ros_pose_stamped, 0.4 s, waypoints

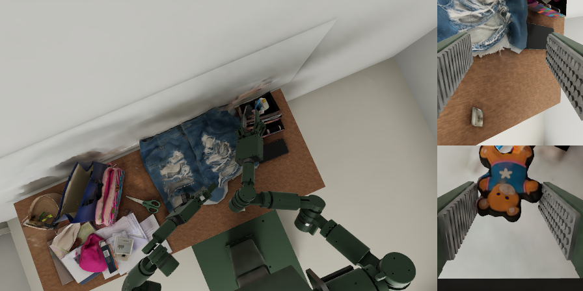R 651 -244 241, 75 -42 -51, 11 84 -53, 48. L 457 20 204, 26 -68 -69, -1 -71 70, 55. Camera 484 -30 1458, 9 -4 -100, -40 -92 0
right_pose: {position: {x: 0.6507, y: -0.2436, z: 0.2410}, orientation: {x: -0.065, y: 0.866, z: -0.275, w: 0.412}}
right_gripper: {position: 0.0478}
left_pose: {position: {x: 0.4570, y: 0.0201, z: 0.2045}, orientation: {x: 0.917, y: 0.048, z: 0.124, w: 0.377}}
left_gripper: {position: 0.0553}

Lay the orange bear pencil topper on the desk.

right_pose: {position: {x: 0.6196, y: -0.2458, z: 0.2751}, orientation: {x: 0.016, y: 0.914, z: -0.228, w: 0.334}}
right_gripper: {position: 0.0419}
left_pose: {position: {x: 0.4568, y: 0.0199, z: 0.2045}, orientation: {x: 0.917, y: 0.048, z: 0.124, w: 0.377}}
left_gripper: {position: 0.0581}
